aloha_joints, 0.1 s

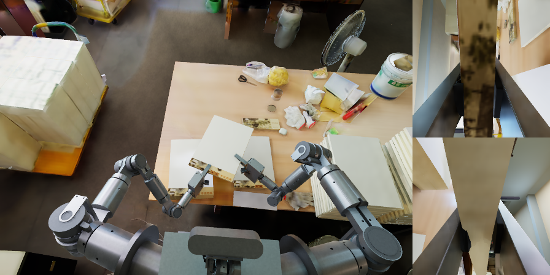R joints -17 86 -65 -89 -37 83 57, 529 -98 215, 64 77 0, 0 1 100, 14. L joints 20 80 58 -101 28 102 -45, 453 59 214, 87 -49 -1, -1 0 -100, 15. Camera -85 42 1425, 52 3 -85, 7 -100 1
[0.346, 1.393, 1.019, -1.763, 0.480, 1.777, -0.791, 0.15, -0.302, 1.506, -1.137, -1.545, -0.646, 1.443, 0.987, 0.15]

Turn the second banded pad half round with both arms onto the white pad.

[0.247, 1.279, 1.128, -1.821, 0.655, 1.642, -0.880, 0.10, -0.357, 1.552, -1.029, -1.593, -0.499, 1.582, 0.836, 0.00]
